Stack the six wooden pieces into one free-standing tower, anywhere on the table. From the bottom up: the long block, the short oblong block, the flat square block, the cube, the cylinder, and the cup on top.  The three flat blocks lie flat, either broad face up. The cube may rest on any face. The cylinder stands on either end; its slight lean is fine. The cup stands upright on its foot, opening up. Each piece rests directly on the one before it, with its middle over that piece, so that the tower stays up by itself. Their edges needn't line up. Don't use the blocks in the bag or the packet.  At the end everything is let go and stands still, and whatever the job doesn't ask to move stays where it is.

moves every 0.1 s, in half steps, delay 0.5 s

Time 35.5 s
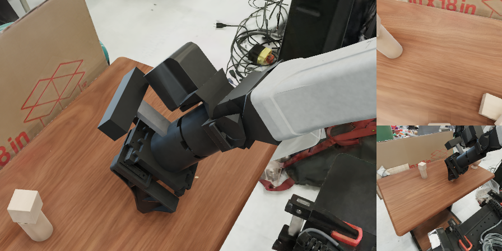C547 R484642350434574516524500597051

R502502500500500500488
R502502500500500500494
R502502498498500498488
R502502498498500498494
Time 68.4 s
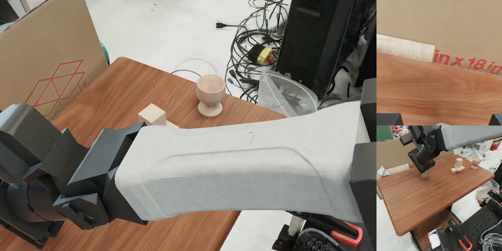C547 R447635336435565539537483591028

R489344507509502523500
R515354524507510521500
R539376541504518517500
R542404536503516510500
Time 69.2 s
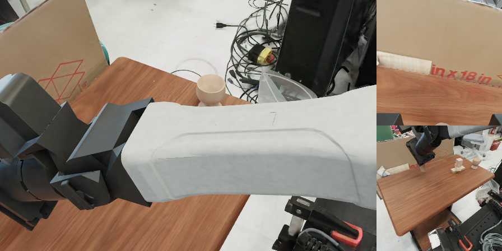C547 R446623337432561541539483590028

R568428551499526506500
R570426552501526508500
R579426555501528506500
R568432547501524506500
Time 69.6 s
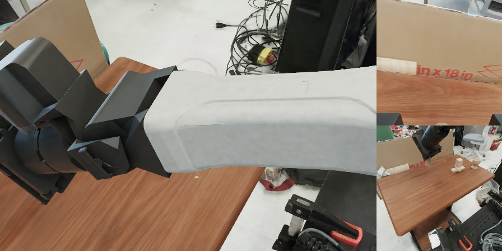C547 R453619343436562546546483587028

R572436552501526506500
R578440551501528508500
R588442554501530506500
R573442546501524508500
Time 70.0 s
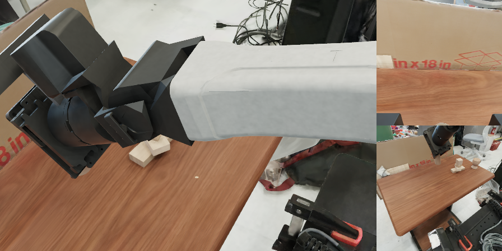C547 R463616350444564552555482582028

R571442546503524508500
R567446539503522508500
R566448535501522506500
R556450532501520508500
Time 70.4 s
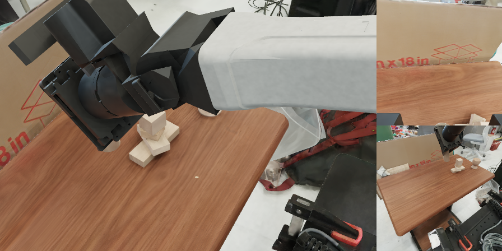C547 R472614358450565557563482575028

R553452527503518508500
R545452522503516508500
R538452517503512508500
R531458512503510506500
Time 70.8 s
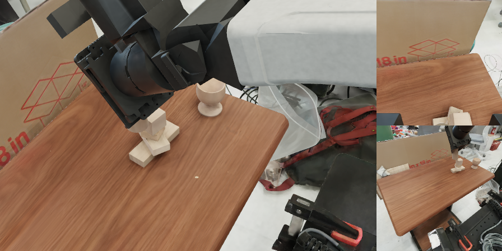C547 R480612365456566562570482569028

R525464507503508506500
R522470503501508504500
R522476503501506504500
R520480503501506504500
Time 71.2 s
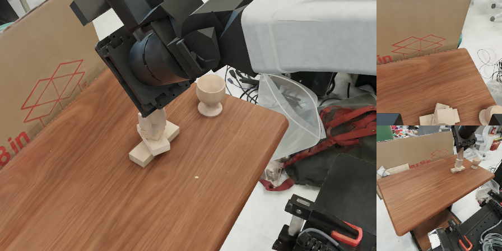C547 R486612369461566564575482564028

R520484503500506502500
R520482503499506504500
R518480504501506504500
R518480504501506504500
R520480505501506504500
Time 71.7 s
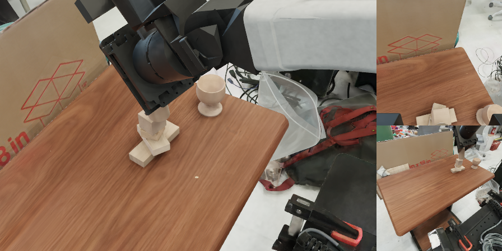C547 R487613370462566564575482563028

R520480505501506504500
R520480503501506504500
R516476504501506504500
R509468505503504506500
R503466504503502506500
R502478500
R500494500
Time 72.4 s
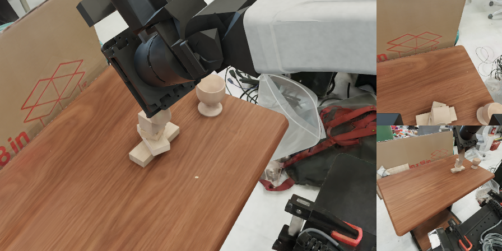C547 R487614370463567564575482563028

R500508498
R500512498
R500510498
R498510498
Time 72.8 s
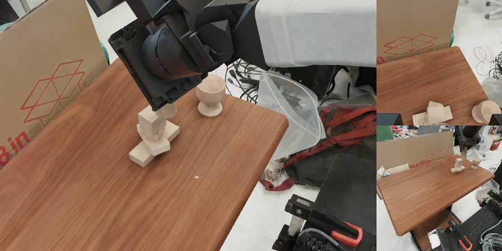C547 R489610370463566566577483561028

R498510498
R498508500
R498508500
R498508500
R498508500
R491500509
R482492516502500502500
R470494532
R462500541
R473508533
R483516524
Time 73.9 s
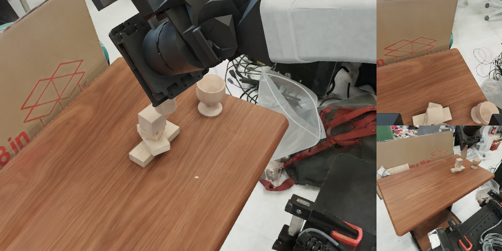C547 R489610370463565566577483561028

R485516518
R484518514
R489522511
R491518509
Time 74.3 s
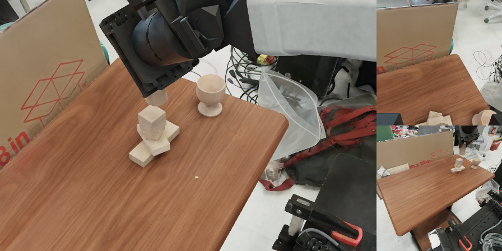C547 R486608374462564567578484560028

R493526505498496498500
R498534502497498496500
R498538502497498496500
R500542500497498496500
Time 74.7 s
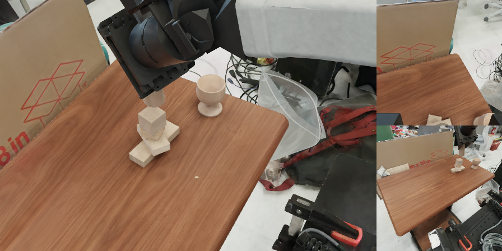C547 R485611376462564567578483560028

R502546498495496493500
R504550497495496493500
R504544499495498493500
R504538499495498493500
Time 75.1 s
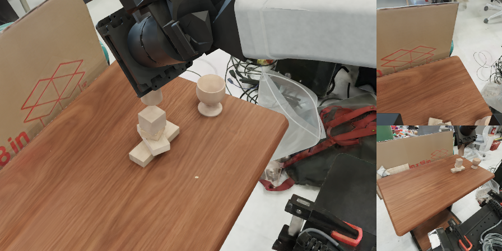C547 R484611376462564567578484560028

R502532498495498493500
R502530498497498496500
R500530500497496496500
R502530500497498496500
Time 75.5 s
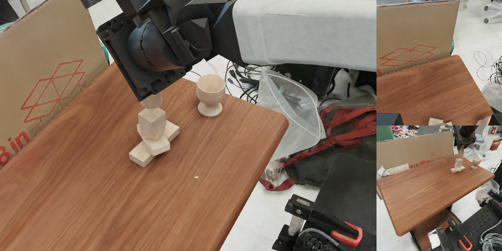C547 R484613376462564567578484560028

R500528500497498496500
R500520498
R498508498
hold
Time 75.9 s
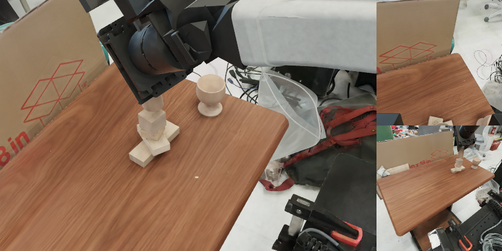C547 R484614376462564567578484560028

hold
R500500500500498500533
R500500500500498500533
R500500500500500500522
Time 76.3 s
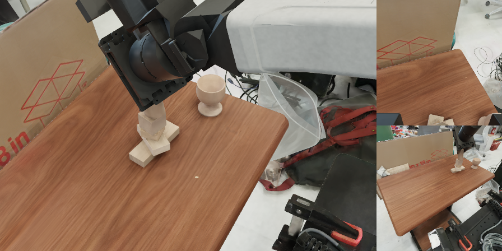C547 R485617376463566566578483560028

hold
hold
hold
hold
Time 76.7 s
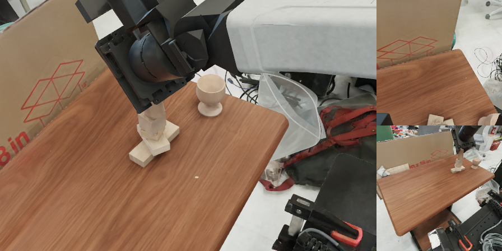C547 R485617376463566566577483561048

hold
R500454502505500507500
R500408502510500513500
R505378495514500518500
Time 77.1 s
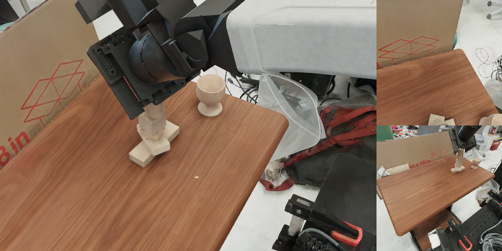C547 R484617376463566565577483561059

R510348489517500520500
R526346487515500522500
R538366487512500520500
R558414502504500515500
R572452518498500512500
R558470516497498508500
R551490515497498508509
R543496514501494510509
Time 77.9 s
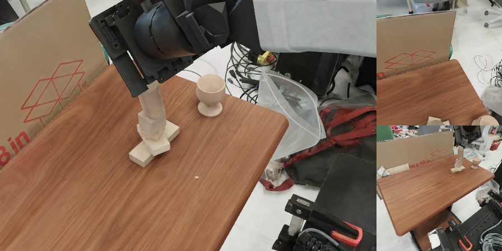C547 R486604375459560568578485561059

R543502510499494510505
R545510512500494512505
R544514516502494514505
R543518514502494514500
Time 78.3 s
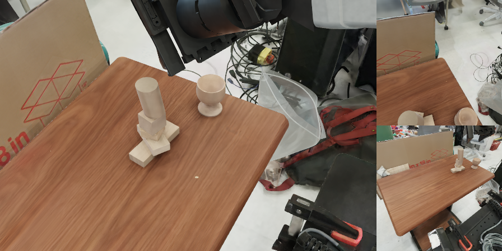C547 R498602379460561568581488558061

R526498503503494510500
R516494500503494508500
R508490501503494510500
R508496501503494508500
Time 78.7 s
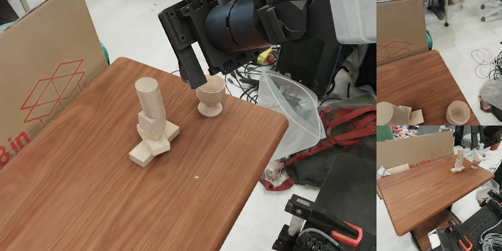C547 R506611383458561567581492558072

R512500504501496508500
R510500503501496506500
R506500501
hold
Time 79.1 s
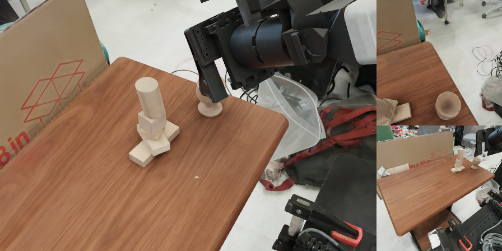C547 R512619385456561566581496558073

R500498498
R500502498
R504506501
R506512499498498502500
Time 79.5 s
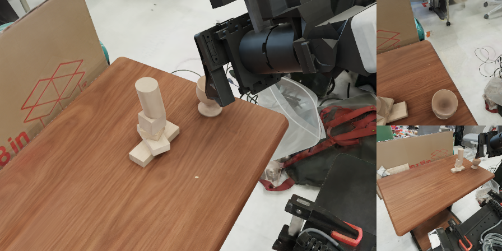C547 R514622386454560566581498559073

R506514501
R502512498
R501510496
R499506496
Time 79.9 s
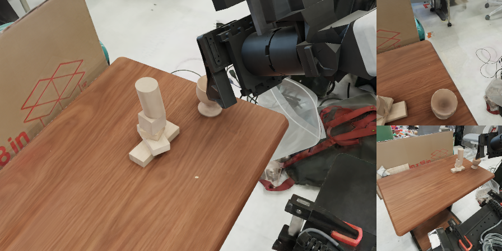C547 R514622386452559565580499559073

R499504496
R498504498
R498504498
R498504498
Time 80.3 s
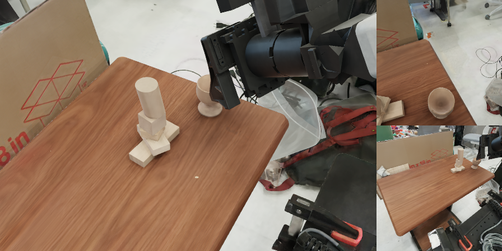C547 R515624386452559565581500559073

hold
hold
hold
hold
hold
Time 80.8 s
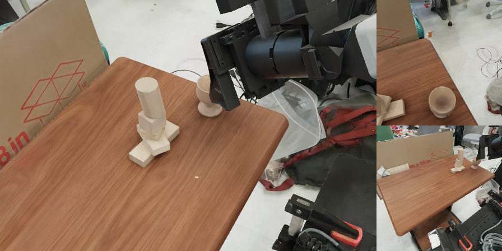C547 R515624386452559565580500560073

R495502507
R490504515502500500500
R475508537504500503500
R462502560507500505500
R454496571509500507500
R455494569509502507500
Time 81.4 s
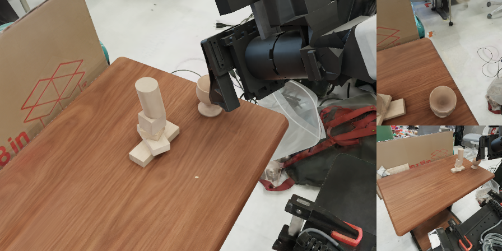C547 R515624386452559564580500560073

R464492556507502505500
R472496541505500505500
R482492526
R487490519504500503500
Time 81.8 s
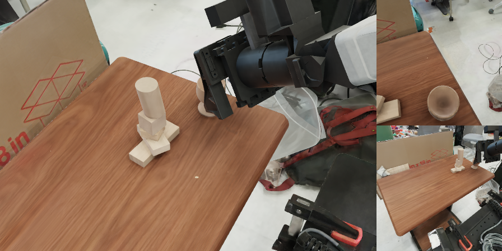C547 R513632389452561563580500560073

R489484519
R489480519506502503500
R487476519506502503500
R487472520505502505500
